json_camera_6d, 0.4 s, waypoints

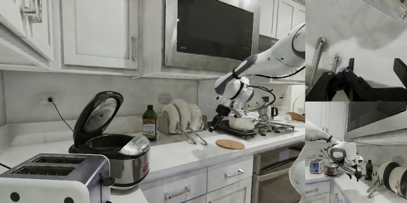R 365 174 906, -35 89 28, -60 2 -80, 64. Camera 392, 1 -100 -8
{"arm": {"position": [0.365, 0.174, 0.906], "rotation": [0.719, 0.452, -0.528, -0.599, 0.020, -0.800], "gripper": 0.064}}

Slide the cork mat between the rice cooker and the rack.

{"arm": {"position": [0.465, 0.206, 1.017], "rotation": [0.688, 0.445, -0.574, -0.643, 0.006, -0.766], "gripper": 0.083}}
